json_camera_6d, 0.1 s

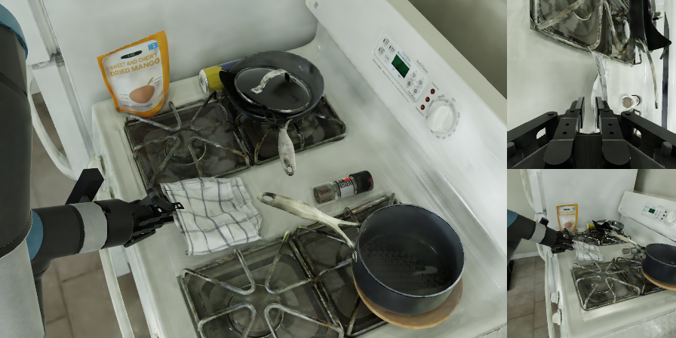R -143 78 940, 66 -6 75, 52 -68 -51, 14. Camera 866, 0 -61 -79
{"arm": {"position": [-0.143, 0.078, 0.940], "rotation": [-0.543, -0.729, 0.417, 0.521, -0.682, -0.513], "gripper": 0.014}}

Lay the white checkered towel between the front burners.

{"arm": {"position": [-0.148, 0.085, 0.945], "rotation": [-0.542, -0.731, 0.415, 0.527, -0.680, -0.510], "gripper": 0.040}}
